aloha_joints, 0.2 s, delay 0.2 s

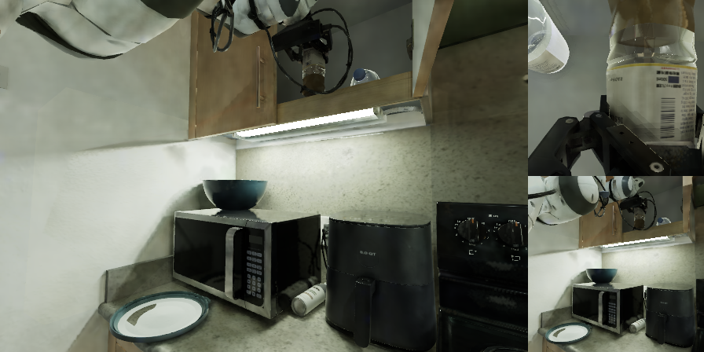R joints -5 23 -1 -45 1 137 1, 804 -76 783, 93 -9 -35, 10 100 0, 66. Camera 66 -253 371, 90 43 6, 43 -90 1
[-0.091, 0.410, -0.019, -0.777, 0.019, 2.397, 0.013, 0.75]

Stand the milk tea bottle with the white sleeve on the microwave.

[-0.090, 0.413, -0.019, -0.766, 0.023, 2.396, 0.015, 0.30]
